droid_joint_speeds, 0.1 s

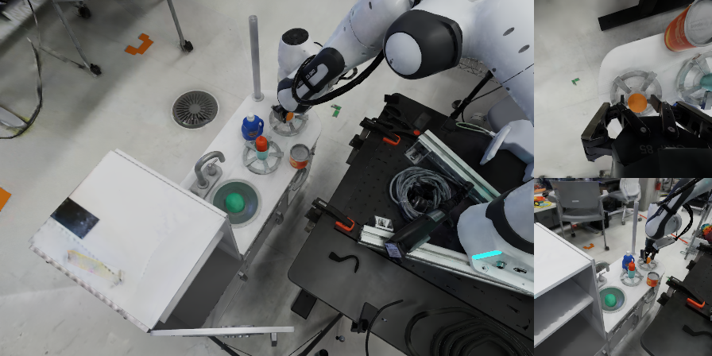R joints -19 77 3 -79 -9 154 0, 611 -171 41, -3 1 -100, 19 98 0, 60. Camera 296 435 1062, 22 -33 -92, -83 -56 0

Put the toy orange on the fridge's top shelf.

[0.00, 0.01, 0.00, 0.04, 0.01, -0.07, 0.00, 0.31]
